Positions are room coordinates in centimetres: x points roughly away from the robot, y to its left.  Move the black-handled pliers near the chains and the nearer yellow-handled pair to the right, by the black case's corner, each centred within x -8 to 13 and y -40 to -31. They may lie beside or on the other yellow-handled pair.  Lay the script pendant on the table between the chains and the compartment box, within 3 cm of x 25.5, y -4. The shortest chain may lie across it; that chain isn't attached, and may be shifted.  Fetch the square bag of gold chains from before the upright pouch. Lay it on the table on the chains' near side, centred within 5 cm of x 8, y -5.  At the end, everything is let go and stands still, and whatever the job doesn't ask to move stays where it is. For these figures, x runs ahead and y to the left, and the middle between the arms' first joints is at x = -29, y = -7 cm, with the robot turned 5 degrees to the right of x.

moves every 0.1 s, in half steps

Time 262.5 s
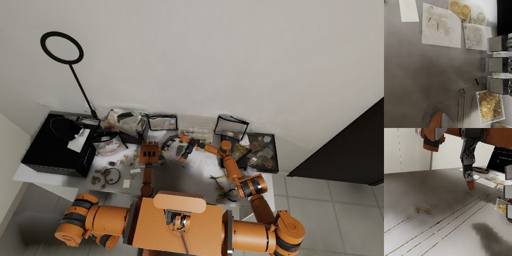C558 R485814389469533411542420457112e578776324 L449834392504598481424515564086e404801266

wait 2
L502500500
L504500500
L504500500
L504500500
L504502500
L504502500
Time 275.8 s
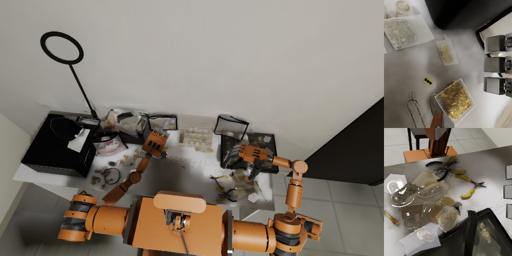C558 R586799356499578437527440425112e640788286 L455831410485599501460493591081e372798297

R506500499
R504500498
R504500498502498500500
R506500499
R506500499
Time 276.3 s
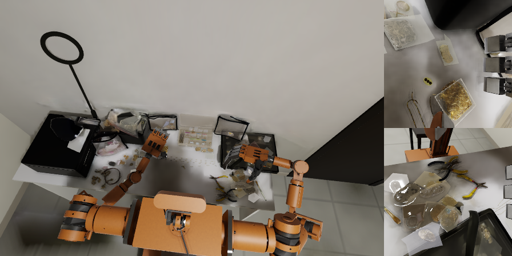C558 R587800355500578438528440425112e640787286 L455831410485599501460493591081e372798297

R504500500
R504500498
R506498497502500498500
R506498497
hold
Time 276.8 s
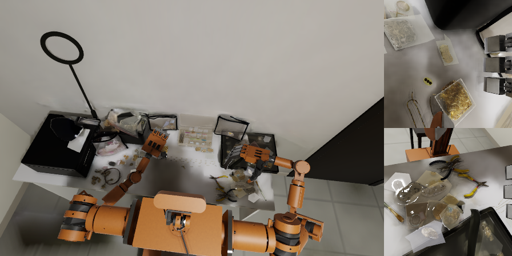C558 R588799355500579438527441424112e641787286 L455831410485599501460493591081e372798297

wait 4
L498502500
L498504500498502500500
L498504500
L498504500
L498504500500502500500
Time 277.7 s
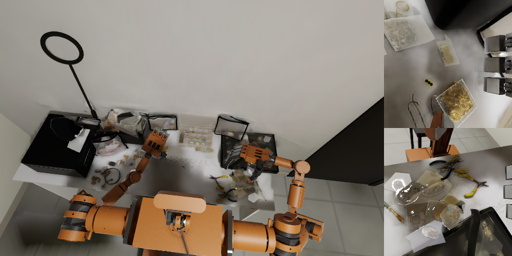C558 R589799355500579438527441424112e641787286 L454832410485599501461493592081e371798298

L498504500
L496504500498502500500
L498502500
L500504500
L500506498
